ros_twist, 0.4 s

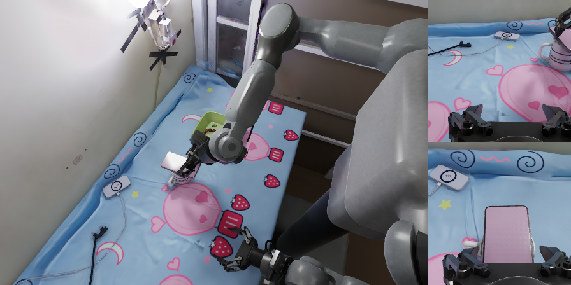R 541 2 104, 56 0 -83, 0 -100 0, 89. L 302 211 129, 82 -12 -57, -15 -99 0, 89. Camera 266 370 979, 19 -49 -85, -93 -37 1

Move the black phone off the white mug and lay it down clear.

right_twist: {linear: {x: 0.001, y: 0.002, z: -0.004}, angular: {x: 0.00, y: 0.00, z: -0.01}}
right_gripper: {position: 0.055}
left_twist: {linear: {x: 0.000, y: 0.000, z: 0.000}, angular: {x: 0.00, y: 0.00, z: 0.00}}
left_gripper: {position: 0.089}
